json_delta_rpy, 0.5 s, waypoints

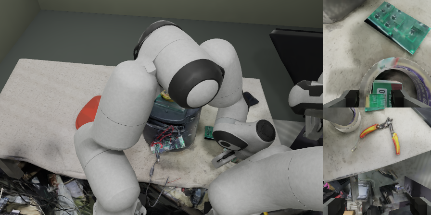R 324 -442 181, 0 0 -100, 98 -20 0, 77. L 241 -196 43, 22 17 -96, 60 -80 -1, 36. Camera -315 5 971, 64 8 -77, 12 -99 0

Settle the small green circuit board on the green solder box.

{"right": {"position": {"x": 0.1, "y": -0.1, "z": 0.1}, "grip": 1.00}, "left": {"position": {"x": 0.5, "y": -0.2, "z": -0.5}, "rotation": {"roll": -0.1, "pitch": 0.2, "yaw": 0.0}, "grip": 0.30}}
